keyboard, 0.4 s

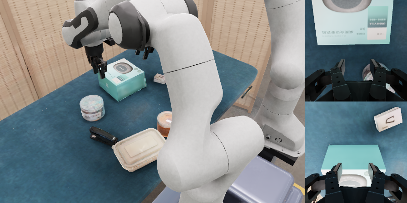R -55 677 1123, -29 93 -24, 64 0 -77, 48. L -238 676 964, 3 100 1, 65 -1 -76, 47. Camera 820, 0 66 75, 100 0 0

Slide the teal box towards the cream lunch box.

R> a8 f36 s8 L> d9 f34 w9
